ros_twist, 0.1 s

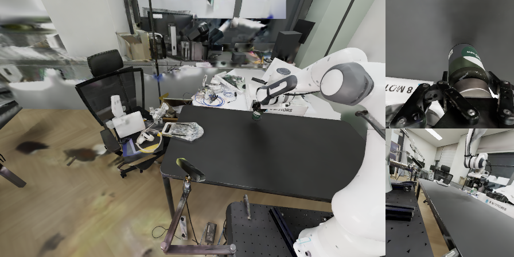R 762 82 126, 34 1 -94, -8 100 -2, 64. Camera -187 459 757, 74 7 -66, 10 -99 1

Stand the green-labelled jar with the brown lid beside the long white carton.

twist: {linear: {x: 0.032, y: -0.071, z: -0.065}, angular: {x: 0.00, y: 0.00, z: 0.00}}
gripper: {position: 0.025}
